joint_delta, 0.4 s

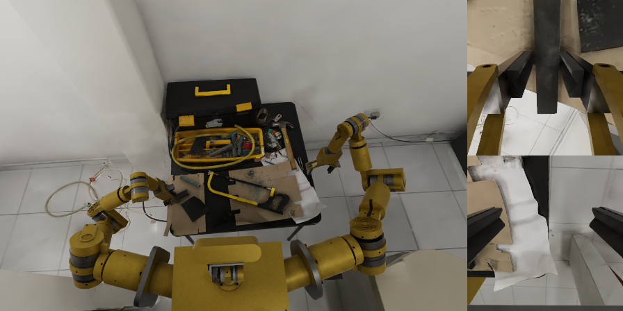R joints -48 41 86 -98 58 136 27, 420 -458 111, -4 2 -100, 3 -100 -2, 91. L joints 43 64 -41 -115 -55 109 -15, 366 276 20, 9 -18 -98, -90 -43 -1, 32. Camera -102 -21 1358, 46 -1 -89, -6 -100 -1

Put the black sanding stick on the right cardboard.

L504505492501503504503482
